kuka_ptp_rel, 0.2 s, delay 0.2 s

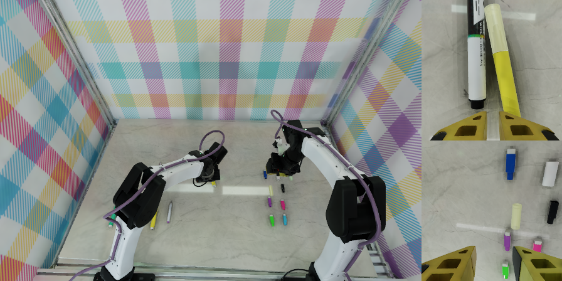R joints 8 107 88 -65 -15 9, 367 -216 126, 8 26 -96, 1 -97 -26, 28. L joints -38 123 89 -37 -14 -40, 403 45 37, 39 0 -92, 8 -100 3, 9. Camera -80 4 868, 63 3 -77, 3 -100 -2

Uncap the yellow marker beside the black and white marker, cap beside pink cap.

R: GRIP(28.2)
L: PTP_REL {A1 0.08, A2 0.26, A3 0.13, A4 -0.18, A5 -0.02, A6 0.16}
L: GRIP(7.2)
